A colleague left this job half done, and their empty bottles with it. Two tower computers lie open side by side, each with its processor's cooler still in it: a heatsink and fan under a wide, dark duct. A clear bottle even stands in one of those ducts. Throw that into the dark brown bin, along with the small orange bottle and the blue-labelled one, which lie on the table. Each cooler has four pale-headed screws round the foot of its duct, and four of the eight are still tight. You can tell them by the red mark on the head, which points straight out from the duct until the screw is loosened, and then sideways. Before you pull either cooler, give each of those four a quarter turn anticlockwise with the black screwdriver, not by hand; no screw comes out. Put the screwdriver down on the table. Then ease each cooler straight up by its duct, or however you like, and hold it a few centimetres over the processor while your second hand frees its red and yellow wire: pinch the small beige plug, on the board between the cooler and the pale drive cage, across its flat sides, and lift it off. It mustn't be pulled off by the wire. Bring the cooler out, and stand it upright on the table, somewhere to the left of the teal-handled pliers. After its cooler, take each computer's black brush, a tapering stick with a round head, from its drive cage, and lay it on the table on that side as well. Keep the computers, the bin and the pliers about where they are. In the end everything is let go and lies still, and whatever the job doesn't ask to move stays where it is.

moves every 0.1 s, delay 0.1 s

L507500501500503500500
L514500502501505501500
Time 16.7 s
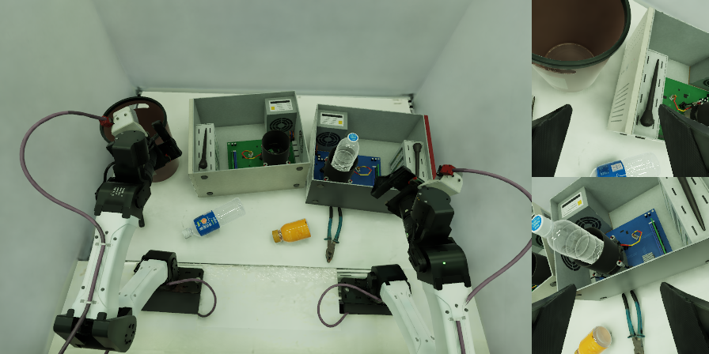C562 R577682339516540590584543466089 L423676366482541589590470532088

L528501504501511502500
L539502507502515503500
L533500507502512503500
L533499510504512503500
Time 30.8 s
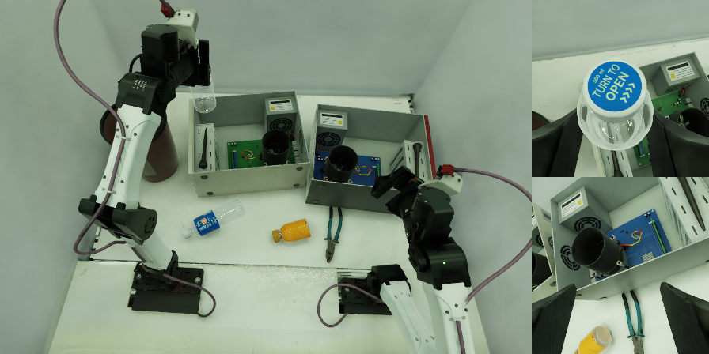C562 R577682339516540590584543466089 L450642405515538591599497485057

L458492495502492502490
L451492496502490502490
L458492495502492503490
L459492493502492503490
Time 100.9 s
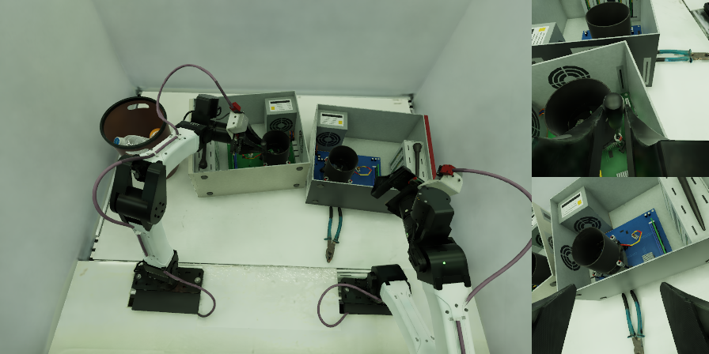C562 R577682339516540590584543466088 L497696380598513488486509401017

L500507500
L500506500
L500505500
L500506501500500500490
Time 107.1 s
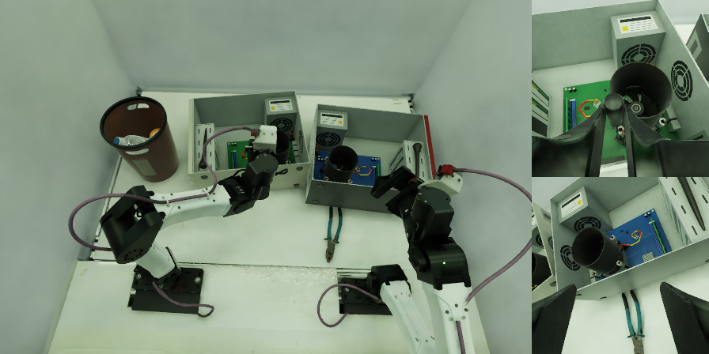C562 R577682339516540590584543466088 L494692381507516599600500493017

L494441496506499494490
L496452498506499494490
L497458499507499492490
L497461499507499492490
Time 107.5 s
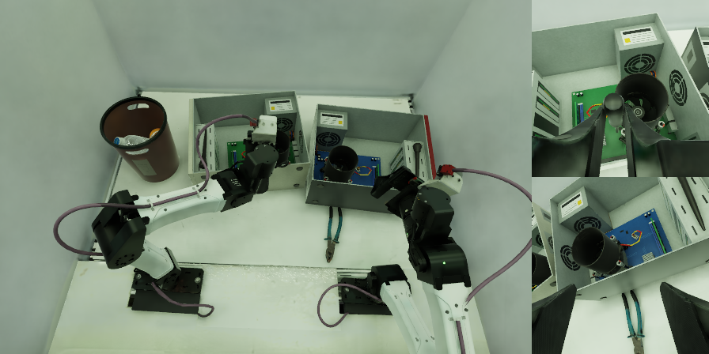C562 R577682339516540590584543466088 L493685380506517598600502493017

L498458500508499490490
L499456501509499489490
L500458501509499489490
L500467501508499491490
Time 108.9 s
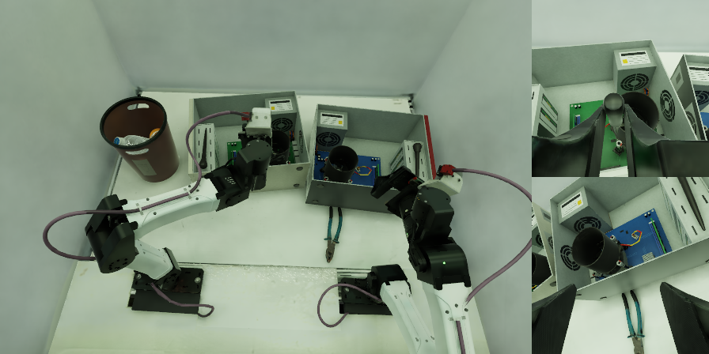C562 R577682339516540590584543466088 L492674380506509599600494495017

L501503500
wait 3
L502497502500503500490
L505493505499505500490
L510489511498512501490
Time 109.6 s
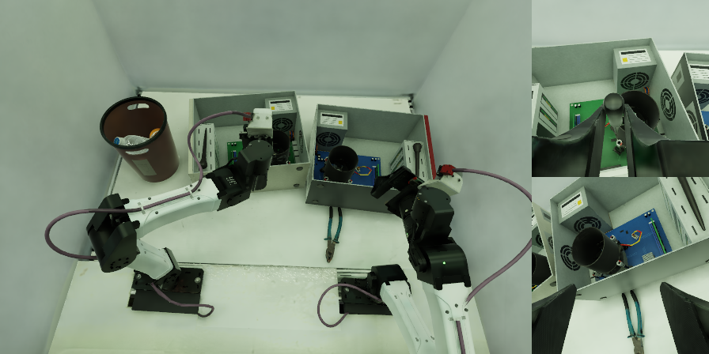C562 R577682339516540590584543466088 L493674380507510599600495494017

L515486516497517502490
L517491523496522504490
L520497524495526506490
L525503523495530507490
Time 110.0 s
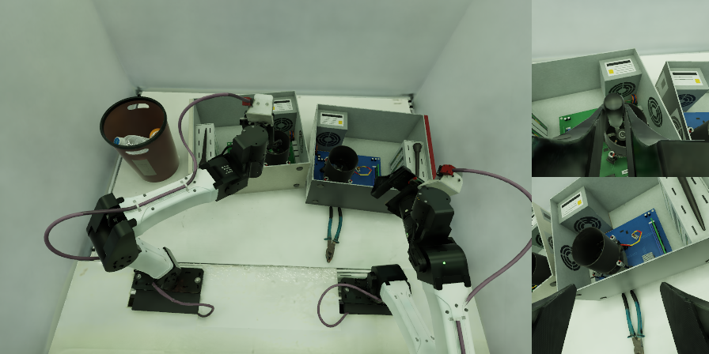C562 R577682339516540590584543466088 L496667385519510598598493481017

L527505520495532506490
L528504518495533505490
L527502516496533505490
L526500515496533504490
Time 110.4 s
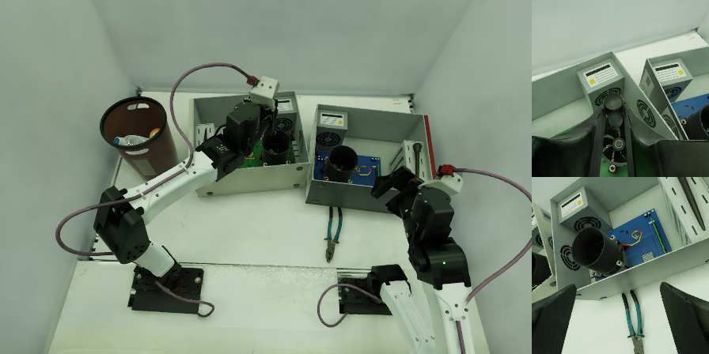C562 R577682339516540590584543466088 L502667394542515589591495458017

L525500513497534503490
L523502511497534503490
L522503510497534503490
L520504508497534502490
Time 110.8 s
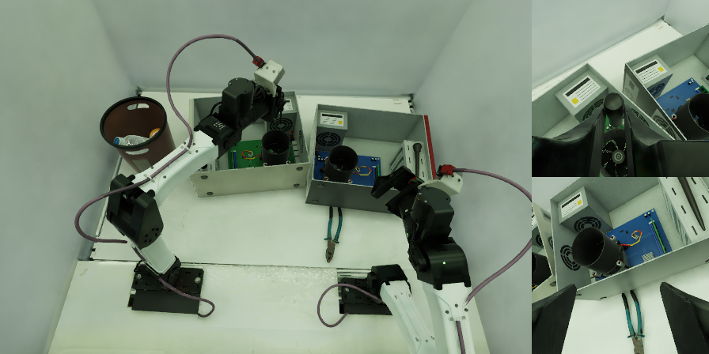C562 R577682339516540590584543466088 L508666402565519574576495435017

L519504506498534501490
L516505504498534501490
L514507503498533500490
L513508501498533500490
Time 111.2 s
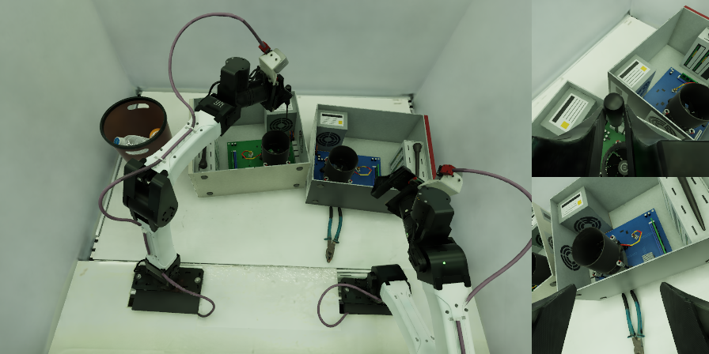C562 R577682339516540590584543466088 L513666408582520553555494417017

L511510499498533499490
L509514497498533499490
L506517496498532498490
L503523493498527499490
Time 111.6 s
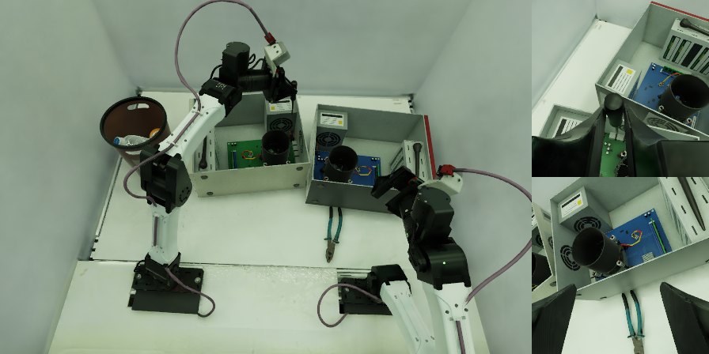C562 R577682339516540590584543466088 L518668413594518529530494405017

L501527490497523500490
L500529487497516502490
L499527486497511503490
L496530485497507505490
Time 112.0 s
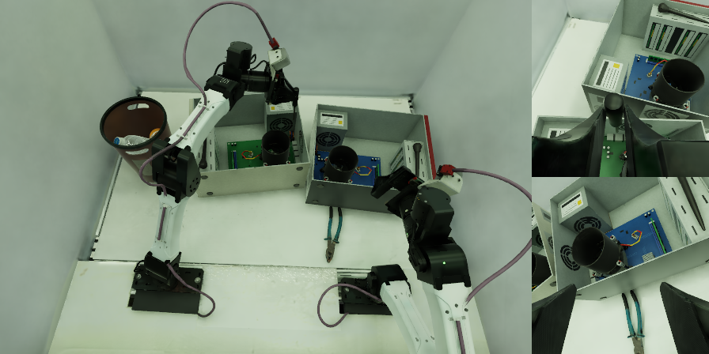C562 R577682339516540590584543466088 L520675413597519511513494401017

L495534483497506506490
L495534483496505506490
L494527483496504504490
L493517486498503502490
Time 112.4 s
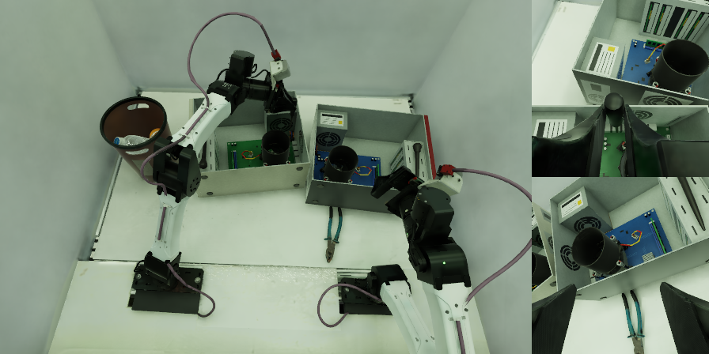C562 R577682339516540590584543466088 L519685411597525508510492401017

L493512486
L494503488502502500490
L495494489504502499490
L495486490505502498490
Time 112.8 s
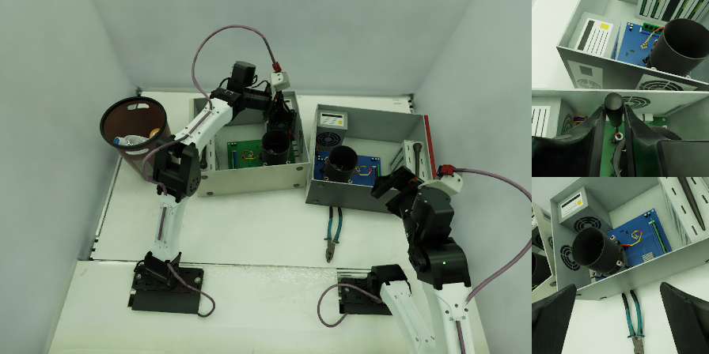C562 R577682339516540590584543466088 L518695409596529506510487401017

L495485491505502498490
L495487491504501498490
L495491490503501498490
L495491490503501498490
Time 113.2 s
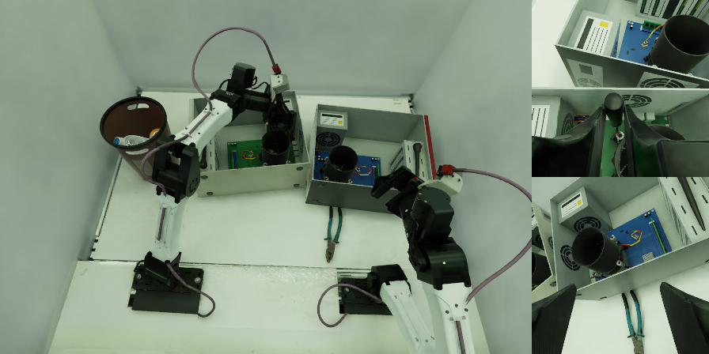C562 R577682339516540590584543466088 L518696409596529506509489401017

L496488492503501498490
L496483493503501498490
L496483492503501498490
L496483492503501498490
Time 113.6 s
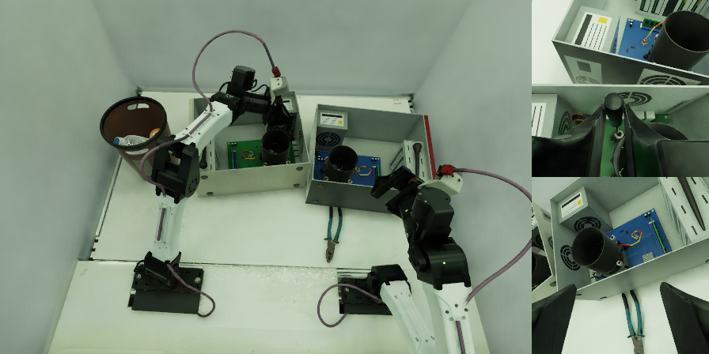C562 R577682339516540590584543466088 L518698409596529506509489401017

L496483492503501498490
L496484493503501498490
L498488496
L499496497
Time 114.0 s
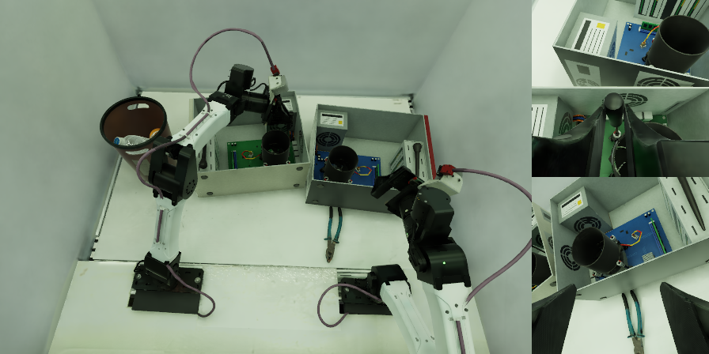C562 R577682339516540590584543466088 L517693407596528506509492401017

L500504498
L500508498
L501506498
L501503499
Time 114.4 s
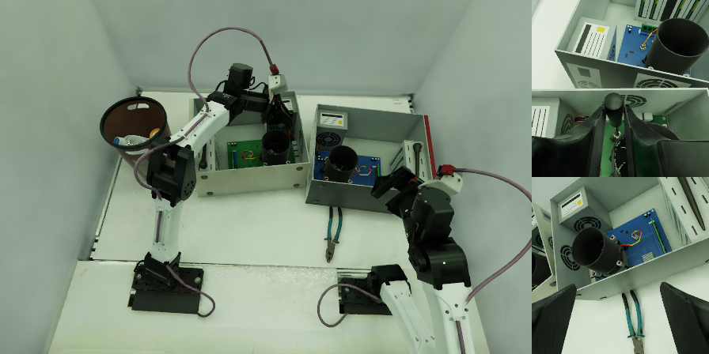C562 R577682339516540590584543466088 L517692407596527507509493401017

L501503499
L500503500
L501503500
L501503501
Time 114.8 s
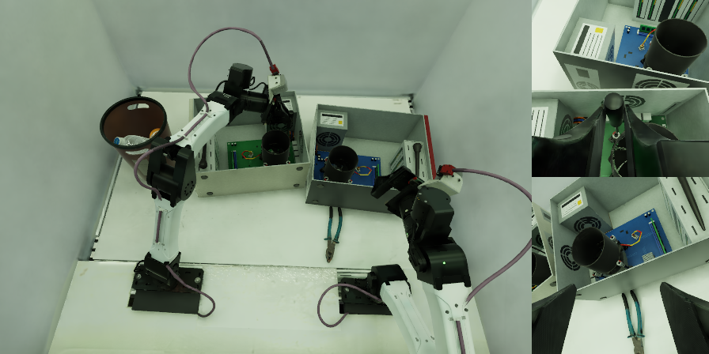C562 R577682339516540590584543466088 L517692406596527506508493401017

L501503501
L500503501
L499507501
L499509502
L498512502
L499513501
L499515501
L499515501
L500513502
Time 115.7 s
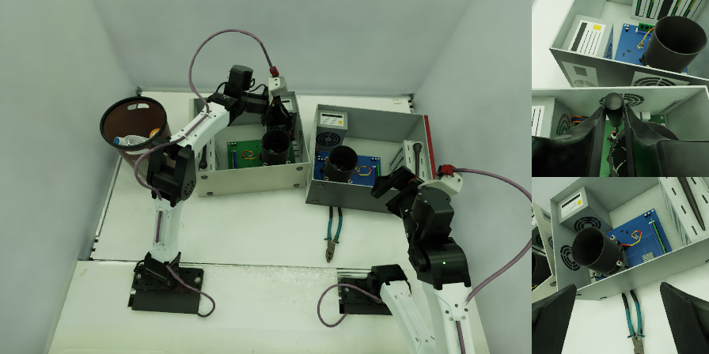C562 R577682339516540590584543466088 L517694406596527505507492401017

L500511502
L500508503
L500507502
L499508502
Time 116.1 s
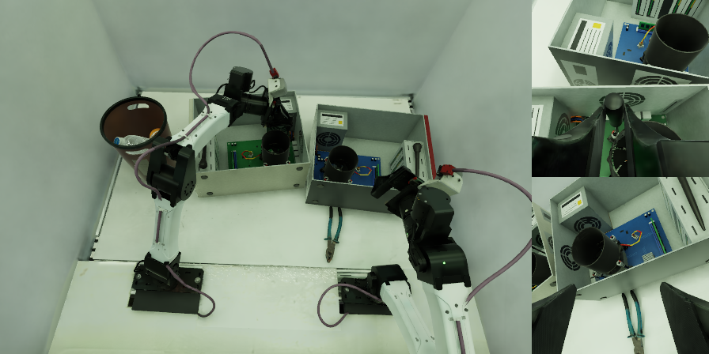C562 R577682339516540590584543466088 L517695406596527505507492401017

L499508502
L499508502
L499508501
L499507501
L499506502
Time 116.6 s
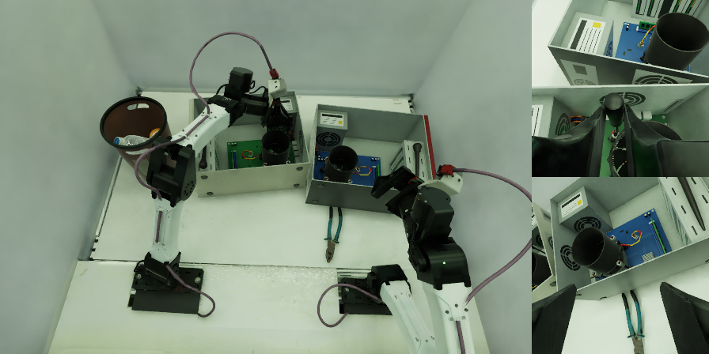C562 R577682339516540590584543466088 L517696406596527505507492401017

L500503502
L500502502
hold
L499498501
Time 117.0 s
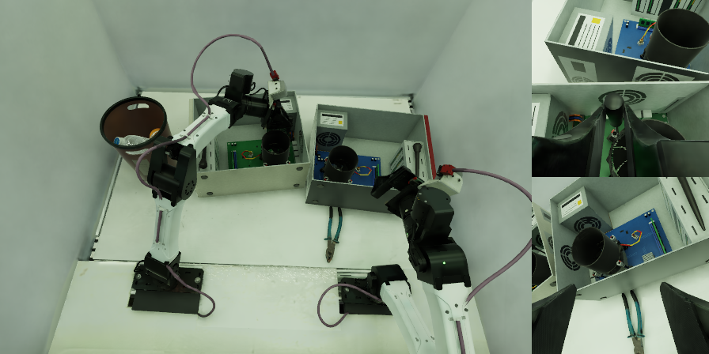C562 R577682339516540590584543466088 L517698406596527505507492401017

L499498501
L499498501
L500498501
L499498501
L500498501
L500498501
L500498501
L500498501
L499496501
L498495502
L499494502
L499495502
L500497500
hold
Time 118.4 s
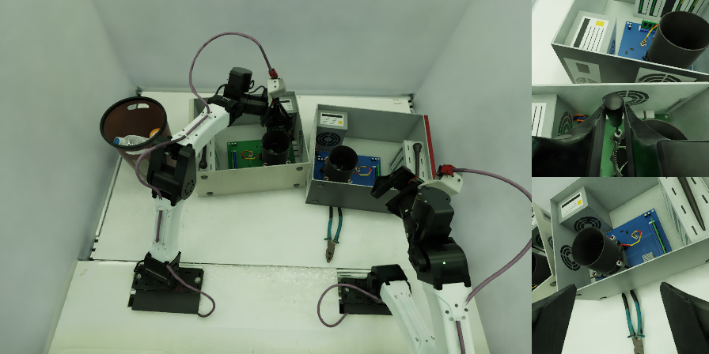C562 R577682339516540590584543466088 L516696407596526506508493401017

hold
hold
L500501498
L499502497
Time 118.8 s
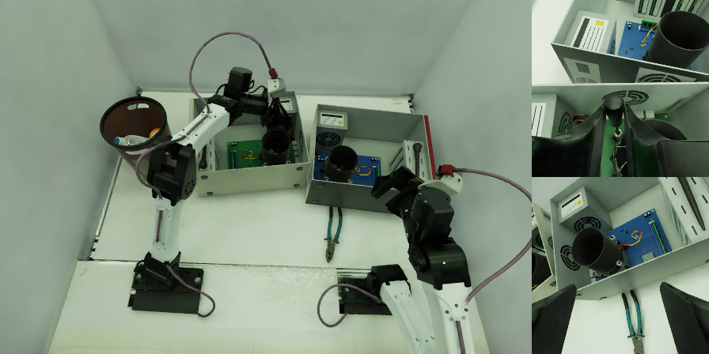C562 R577682339516540590584543466088 L516696407596527505508493401017

L499502497
L499502497
L499502497
L499502497
L499502497
L499502497
L499502497
L499502498
hold
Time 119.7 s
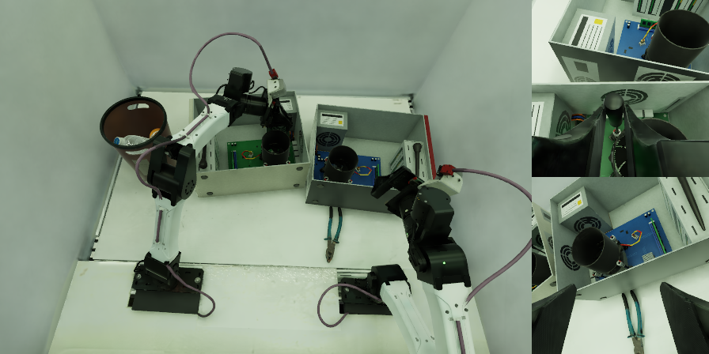C562 R577682339516540590584543466088 L516697407596527505507492401017

L500497499
L500497499
L500497500
L500496500
L500496499
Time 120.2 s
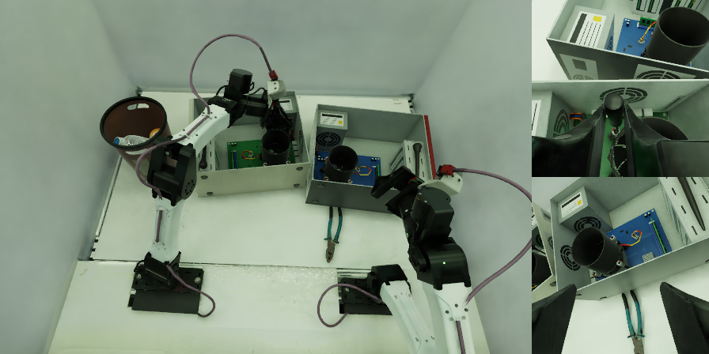C562 R577682339516540590584543466088 L516698406596527505507491401017

L500496499
L500496500
L500496500
L500497501
L500499501
L500501501
L500502501
L500504500500500500490
L500506500499500501490
L500505500
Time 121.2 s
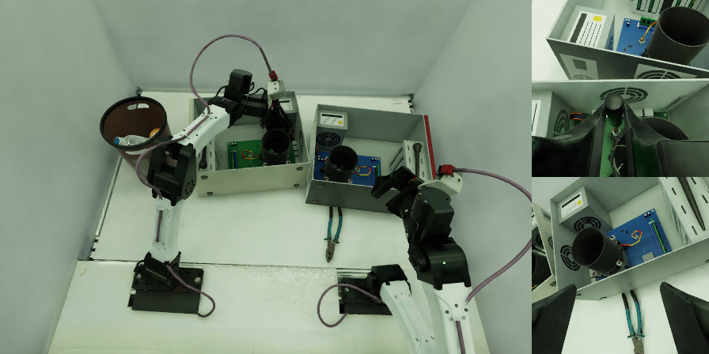C562 R577682339516540590584543466088 L516698406596527505507492401017

L500505500
L500505500
L500505500
L500505500
L500504500
L500504500
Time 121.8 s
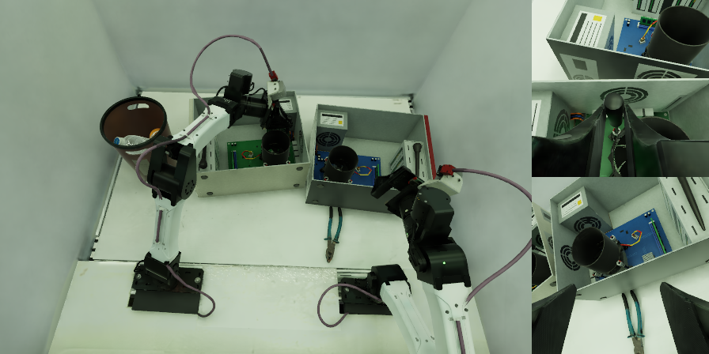C562 R577682339516540590584543466088 L516698406596527505507492401017

L500504500
L500504500
L500504500
L500503500
L500503500
L500503500
L500503500
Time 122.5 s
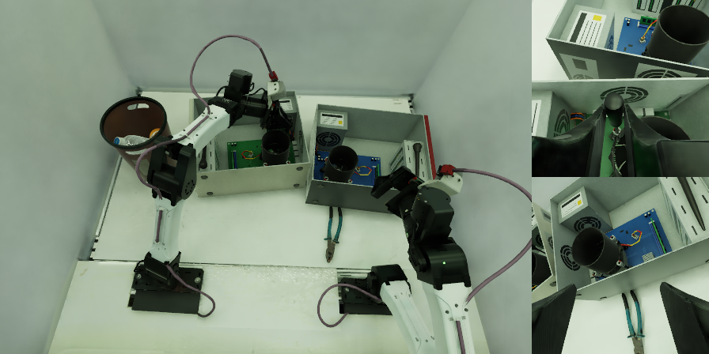C562 R577682339516540590584543466088 L516698406596527505507493401017

L500503500
L500503500
L500497500
L500491500
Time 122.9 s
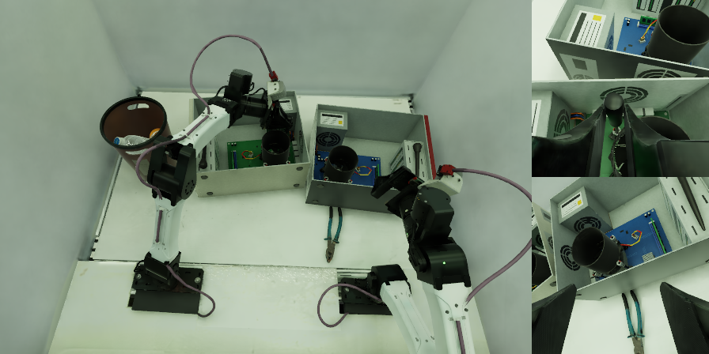C562 R577682339516540590584543466088 L516698406596527505507492401017

L502484500
L505478500501500500490
L506476502503500499490
L505478501503500499490
